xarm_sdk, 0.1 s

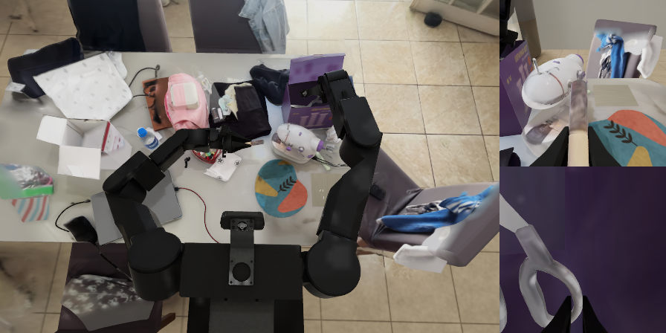R 677 -317 142, 39 -15 -91, 91 21 36, 9. L 422 -5 201, 0 -99 -13, -100 0 0, 15. Camera 2 -17 1172, 32 0 -95, 2 -100 0
right.set_servo_cartesian([677.0, -317.3, 142.3, 158.5, 12.5, 98.3])
right.set_gripper_position(78)
left.set_servo_cartesian([421.6, -4.7, 200.7, 178.8, -82.6, -89.0])
left.set_gripper_position(124)

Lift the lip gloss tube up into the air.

right.set_servo_cartesian([674.1, -316.7, 114.8, 158.3, 12.2, 98.3])
right.set_gripper_position(0)
left.set_gripper_position(83)
